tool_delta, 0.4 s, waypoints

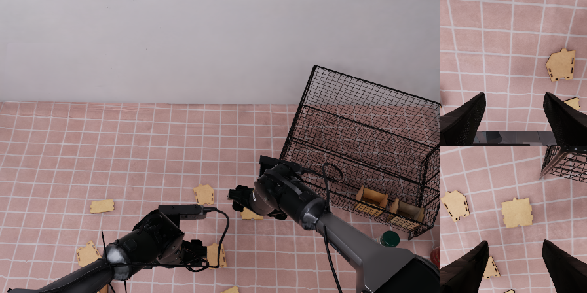R 86 844 293, -8 99 12, 98 10 -18, 64. L -93 857 181, 1 100 1, 100 -1 2, 71. Camera 939, 0 88 47, 100 -1 0

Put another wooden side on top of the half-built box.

R568556450506513525501 L528579547501499484499
